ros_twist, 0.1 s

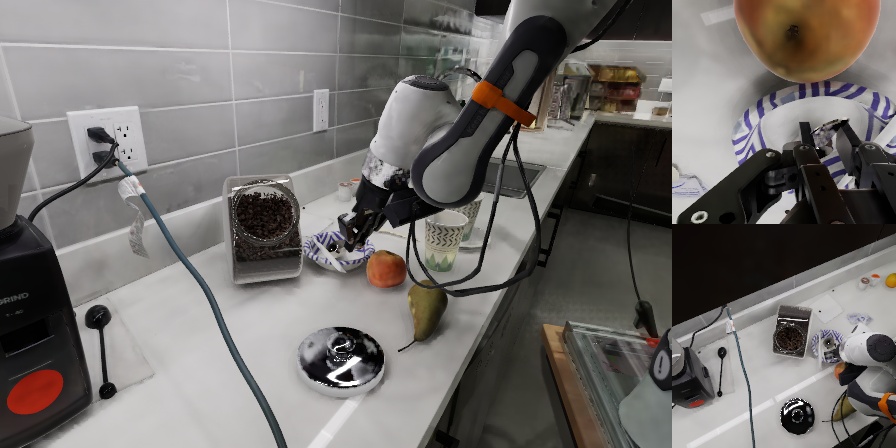R 509 -215 59, 32 -21 -92, 54 84 0, 24. Camera 363 493 413, 23 -89 -40, -96 -27 3

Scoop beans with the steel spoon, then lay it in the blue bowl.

twist: {linear: {x: 0.000, y: 0.000, z: 0.000}, angular: {x: 0.00, y: 0.00, z: 0.00}}
gripper: {position: 0.000}
